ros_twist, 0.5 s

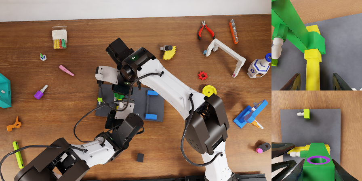R 351 83 125, 5 33 -94, 99 -14 0, 28. L 291 81 41, 79 3 -61, -15 -96 -24, 39. Camera 33 35 906, 36 -2 -93, -4 -100 1

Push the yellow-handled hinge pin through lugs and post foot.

right_twist: {linear: {x: 0.000, y: 0.000, z: 0.000}, angular: {x: 0.00, y: 0.00, z: 0.00}}
right_gripper: {position: 0.014}
left_twist: {linear: {x: -0.026, y: 0.001, z: 0.016}, angular: {x: 0.01, y: 0.00, z: 0.00}}
left_gripper: {position: 0.040}
